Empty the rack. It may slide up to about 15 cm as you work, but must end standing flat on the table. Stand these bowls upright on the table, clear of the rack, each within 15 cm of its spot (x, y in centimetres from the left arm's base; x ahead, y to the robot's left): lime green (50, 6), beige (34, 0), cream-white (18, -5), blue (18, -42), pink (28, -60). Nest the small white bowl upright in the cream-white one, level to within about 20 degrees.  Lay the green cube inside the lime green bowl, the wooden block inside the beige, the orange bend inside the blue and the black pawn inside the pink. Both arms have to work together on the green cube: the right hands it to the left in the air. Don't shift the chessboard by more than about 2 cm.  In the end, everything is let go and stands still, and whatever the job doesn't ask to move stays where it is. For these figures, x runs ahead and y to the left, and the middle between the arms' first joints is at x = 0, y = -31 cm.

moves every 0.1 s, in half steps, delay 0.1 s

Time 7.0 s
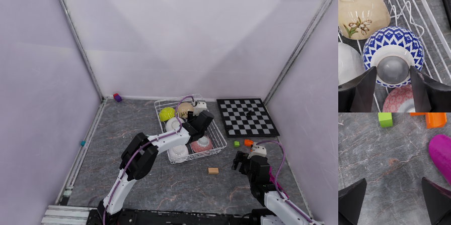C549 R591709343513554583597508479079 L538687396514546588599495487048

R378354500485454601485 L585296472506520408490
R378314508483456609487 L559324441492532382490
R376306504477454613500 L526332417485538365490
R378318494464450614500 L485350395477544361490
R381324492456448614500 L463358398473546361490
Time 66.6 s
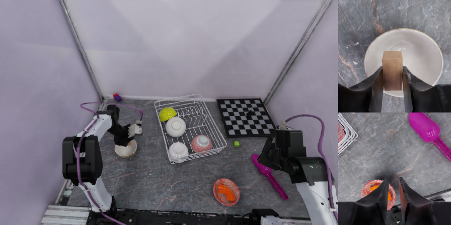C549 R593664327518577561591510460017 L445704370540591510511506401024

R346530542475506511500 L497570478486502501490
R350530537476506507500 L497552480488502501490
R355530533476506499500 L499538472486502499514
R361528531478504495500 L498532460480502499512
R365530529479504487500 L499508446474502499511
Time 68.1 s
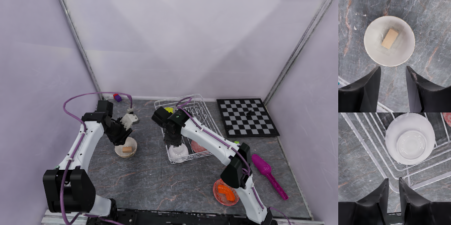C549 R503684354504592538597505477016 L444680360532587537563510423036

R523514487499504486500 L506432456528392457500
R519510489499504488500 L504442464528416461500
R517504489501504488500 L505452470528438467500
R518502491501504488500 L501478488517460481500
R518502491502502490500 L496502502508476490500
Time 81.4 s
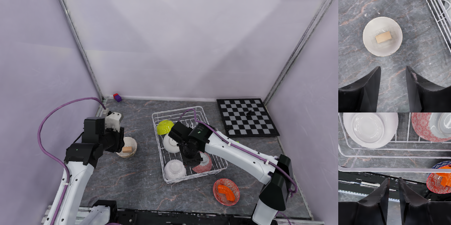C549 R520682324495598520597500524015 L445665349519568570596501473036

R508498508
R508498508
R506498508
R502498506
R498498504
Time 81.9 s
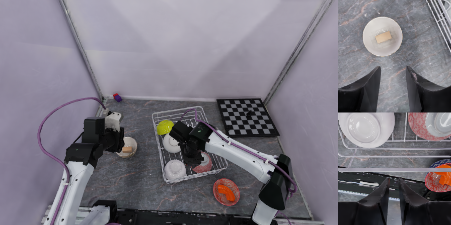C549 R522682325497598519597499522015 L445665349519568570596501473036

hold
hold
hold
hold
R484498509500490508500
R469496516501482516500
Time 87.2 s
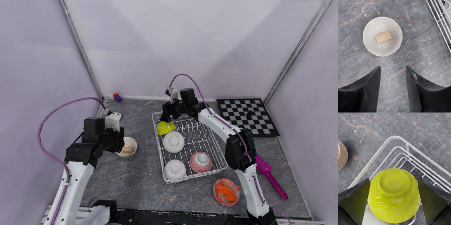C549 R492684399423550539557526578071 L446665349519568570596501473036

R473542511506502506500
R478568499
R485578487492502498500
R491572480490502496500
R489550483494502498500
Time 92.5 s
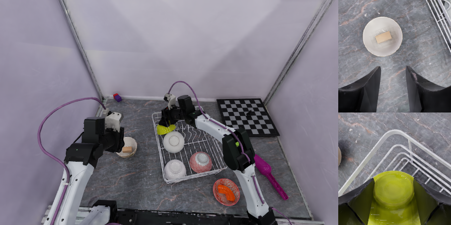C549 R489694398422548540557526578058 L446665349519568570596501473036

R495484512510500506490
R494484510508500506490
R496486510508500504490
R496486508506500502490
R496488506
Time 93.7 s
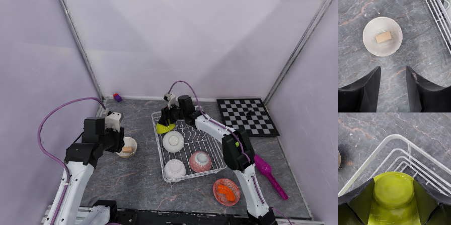C549 R488693399421545542556524579058 L446665349519568570596501473036

hold
R502508494
R502514490494500498490
R502514490494500498490
R504514492494500498490
R504514492494500498490
R504514492
R502514492
R504514492
R504512494
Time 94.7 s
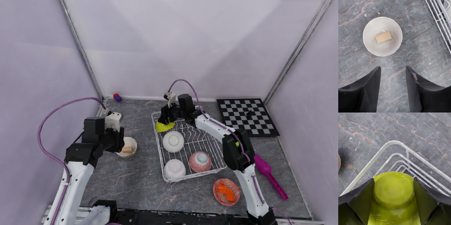C549 R488691401421543544556522580058 L446665349519568570596501473036

R502510494
R500504496
hold
R502504494496500498490
R506506492494500496490
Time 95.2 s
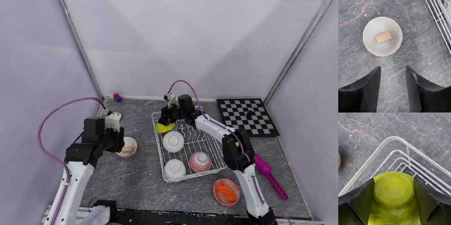C549 R488692400422545543557523579058 L446665349519568570596501473036

R508486490494498496490
R510466490
R504408502508502506490
R499350514523504515490
R507306528527524529490
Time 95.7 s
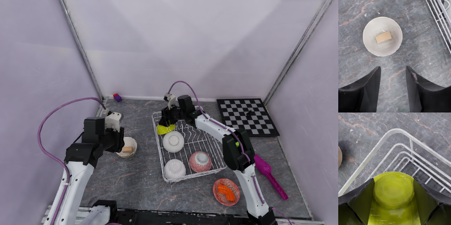C549 R489693398422548540557526578058 L446665349519568570596501473036

R516270539528544543490
R532288532517568555490
R545330522503582562490
R556386507489590571490 L510496504502502492500
R560420507482594579490 L520492505501504486500
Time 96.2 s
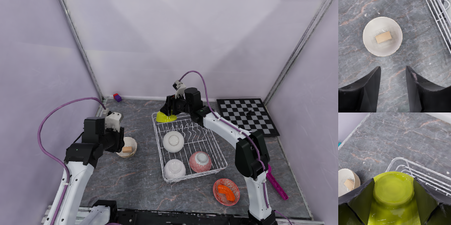C549 R494668400430532563571536561058 L446665349519568570596501473036

R558428501486594589490 L551472522500504456511
R554416495493592598490 L578452538501506430511
R558398491503592608490 L595432567491504404521
R564382491512592616490 L597414591487500389514
R570380491520590623490 L597406603474504383510
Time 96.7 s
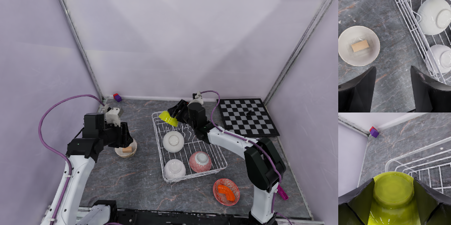C549 R505669397461525589570570511058 L455663354540562567592471473054

R575386486526588627490 L597404603468508381500
R567410481528578617490 L597402599458516384500
R557430475525570607490 L595400595450520388500
R537444476522550581490 L587410602451522404500
R519456481519532559490 L583422608454522418500
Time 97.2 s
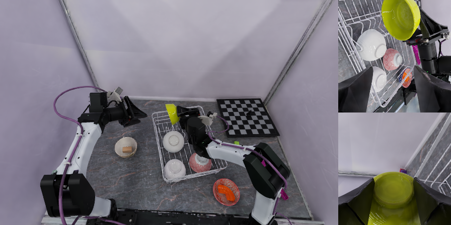C549 R515663394496509600524597492058 L473652375574540554554416488059

R511462487516520537490 L590446586467520442500
R510470494513514525490 L601466561478518461500
R504474496511510517490 L589478520489516479500
R500476496509508516490 L570480499495514486500
R498480496509506512490 L536482496500508492500
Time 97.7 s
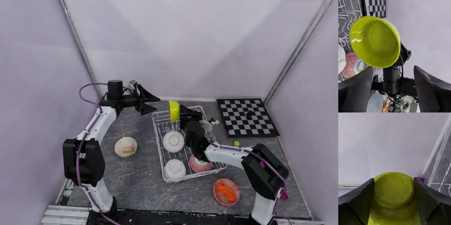C549 R517660393505504600508600495058 L490649389588526540527404503059

R498482496509504512490 L514486499502504494500
R496484496506504510490 L504490502
R498490498504502506490 L502492502
L502494502
L502496500
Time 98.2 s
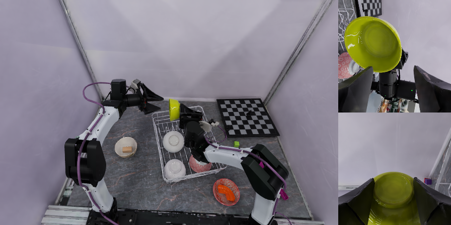C549 R517657392507501600503600499058 L493647389589524539525403502059

R498504502 L502496500
R498506502
R498506502
R498506502
R498506502
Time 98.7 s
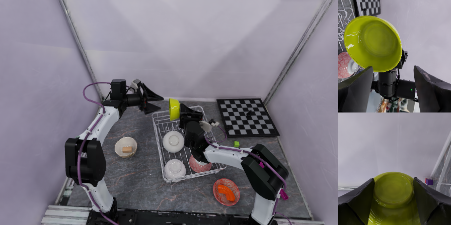C549 R517656392507500600503600499058 L493647389590523537524403502059

R498506502
R498506502
R498504502
hold
hold
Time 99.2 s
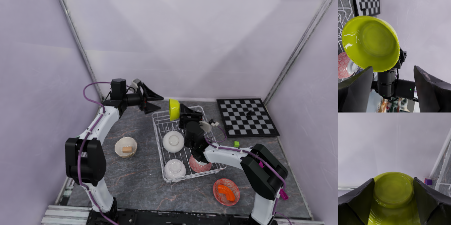C549 R517657392507501600503600499058 L493647389590523537524403502059

hold
L500498510500494502500
L503498520500488502500
L523500523500486502500
L545504524500484502500
L567510515500490502496
L576516508498494502500
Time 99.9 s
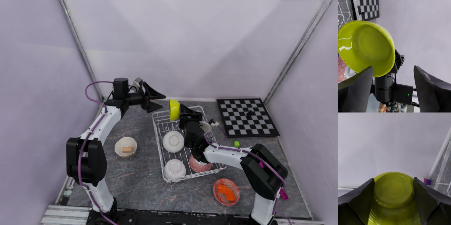C549 R517657392507501600503600499058 L495646390589523540524403502059

L558520507498496502489
L541518510498496502492
L517512513500492502460
L505506514500492502460
L501502512502492502461
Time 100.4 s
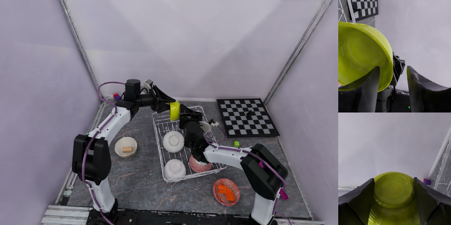C549 R517657392507501600503600498058 L507648389590524538524403503026

L500502508502494502486
L502502506500494502493
L500502506498494502494
L500502506496494500494
L500502504496494500494
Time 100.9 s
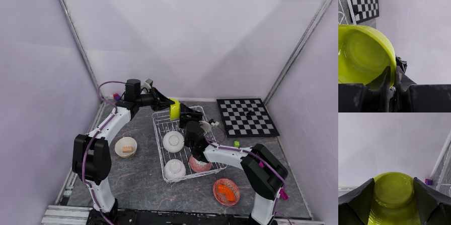C549 R517657392507501600503600499058 L507648390589523538525403500007

R500504498 L500502504496496500494
R498504498
R498504498
R498502498
R498502498
R498504498
R498502498
R498502496
R498502496
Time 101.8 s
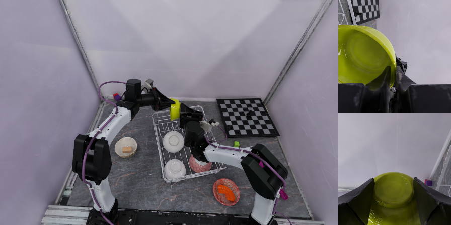C549 R518657393508501600503600499058 L508648390589524539525403501007

R498502498
R498502498
R498502498
R498502498
R498502498
R498502498
hold
R498502498
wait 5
R498502498500500500515
R498500498500500500515
R496498498500498502513 L502500496502502500495
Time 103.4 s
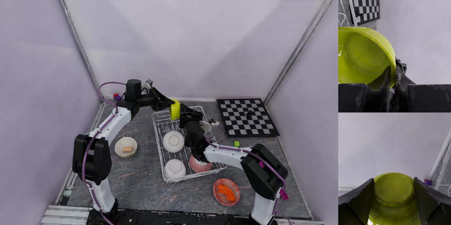C549 R517657392507501600503600499065 L507649391588526541525403506005

R502498502500498502500 L504494490512508501500
R528512505496496492500 L489506485512512507500
R552524505491494482500 L473520479511512511496
R598562495471494447492 L419542482510504534496
R642588489456498418492 L369556486509494554496
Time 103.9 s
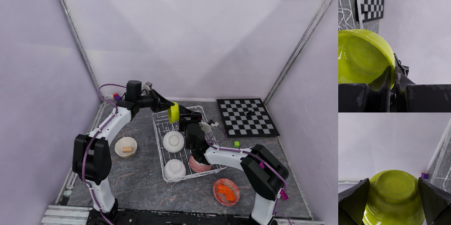C549 R516660390500502600507600498071 L506652390586531540529405512005

R667598470445494395481 L324538507520486575496
R670606452434488383486 L303500526534484590496
R661614438426478379490 L316490537545494604496
R661618430420472382500 L330514542542500612496
R661622426416466388500 L351586527518510621496
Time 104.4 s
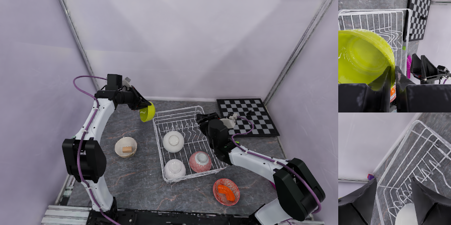C549 R542670385502526597558579478052 L474656397559558556564424511005

R662620422413462396500 L359642517496516626496
R656608422413454408500 L364664509478526629496
R653588424418450420500 L366652505472536630496
R649570437425448436500 L389628523476546619496
R649564445431448447500 L408612541477550607496
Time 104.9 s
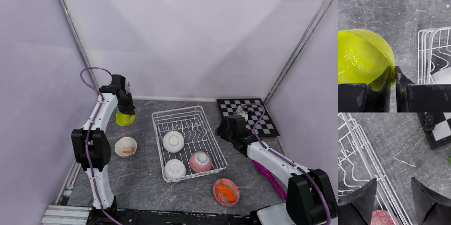C549 R570688376505562578593525473052 L450681401512588546598483509005

R639564471444466463500 L439606553486542579496
R630572492457482474500 L461608556493534554496
R588578490465492484500 L473596527494524534496
R557574483470498491500 L481582511497520522496
R529548483480500495500 L486562495495516518496
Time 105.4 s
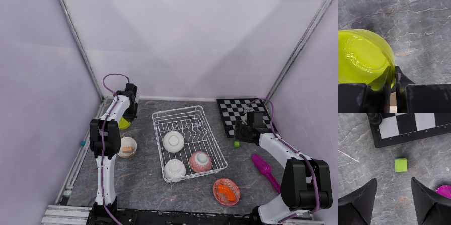C549 R593700373508579561599502485052 L442705407487593535598516492005

R523528483486502497500 L487552489495516514496
R523516485490506496500 L492530494497514512496
R523514485490506496500 L492520496499514512496
R523514485490508496500 L492510498499514512496
R523514485490508496500 L492508498499514512496
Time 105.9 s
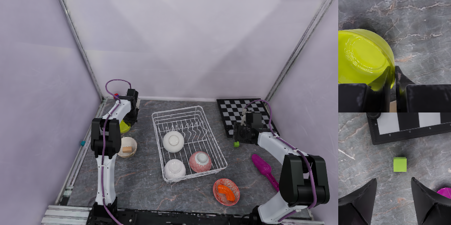C549 R593703373506581559599501488052 L441712405486594532598518490005

R525514485490508496500 L492508496497514512496
R519514485490508496500 L494508494497512512496
R517512485490506498500 L494508494497512512496
R511508489492506498500 L494510494496512510496
R508500494496504498500 L496508496498510506496
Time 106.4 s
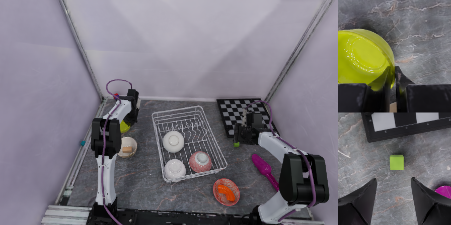C549 R594705372507582556599501487052 L441712406485593533597520488005

R506496500 L496502498500506504496
R502492506
R502490508
R500492508
R500496504
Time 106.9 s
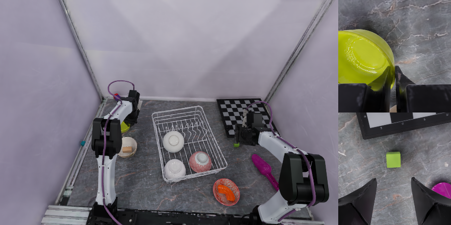C549 R595705371508584554599499486052 L440713406482593533595525483005

hold
hold
hold
L504500498
L504500498
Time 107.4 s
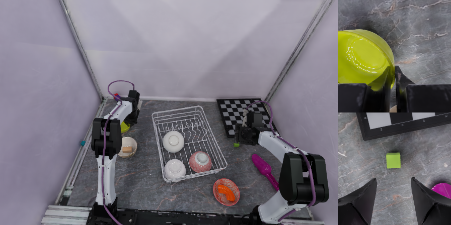C549 R595705371509584554599499486052 L440713406482592533595525483005

L504500498
L504498498
L502498498
L502498498
hold
L504498498
L504498498
L504500498
R499498512506496500500 L502498498498498498520
R497496522510494500500 L502500498498498498520
R499516530510492500500 L502500494498498498518
R502540534508490500500 L498496496498500502500
R503568524500490500500 L497486488496500502500
R501588512492492500500 L497474480494500504500
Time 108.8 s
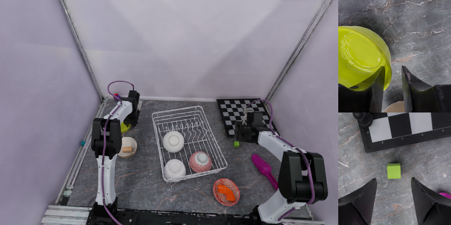C549 R596706376509580560599500485052 L441713404484594531596522484024

R496578500490492500500 L511440487508502498500
R494560498492492500500 L524404501524506491500
R494538496496492500500 L526374465533510482516
R494524496496492500500 L526362427539512476516
R494520492496492500500 L522370383537516474512
